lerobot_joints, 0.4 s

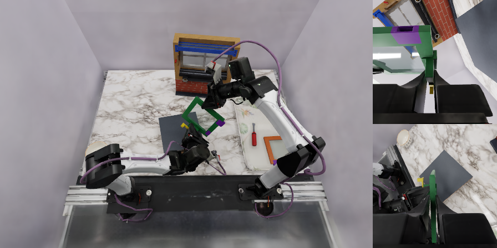R joints 27 91 100 -53 -38 -7, 292 -38 304, 21 81 -55, 82 -46 -36, 10. L joints -76 86 44 12 -57 90, 244 13 196, 93 -25 -26, -12 48 -87, 12. Camera -167 47 949, 50 -1 -87, -2 -100 0
{"right_j1.pos": 27.4, "right_j2.pos": 90.9, "right_j3.pos": 99.5, "right_j4.pos": -53.5, "right_j5.pos": -38.2, "right_j6.pos": -6.6, "right_grip.pos": 12, "left_j1.pos": -75.8, "left_j2.pos": 85.6, "left_j3.pos": 44.1, "left_j4.pos": 12.2, "left_j5.pos": -57.1, "left_j6.pos": 90.1, "left_grip.pos": 14}

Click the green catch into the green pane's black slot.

{"right_j1.pos": 27.3, "right_j2.pos": 90.8, "right_j3.pos": 99.5, "right_j4.pos": -53.9, "right_j5.pos": -38.2, "right_j6.pos": -6.7, "right_grip.pos": 0, "left_j1.pos": -75.6, "left_j2.pos": 85.4, "left_j3.pos": 45.7, "left_j4.pos": 10.6, "left_j5.pos": -56.7, "left_j6.pos": 87.5, "left_grip.pos": 0}
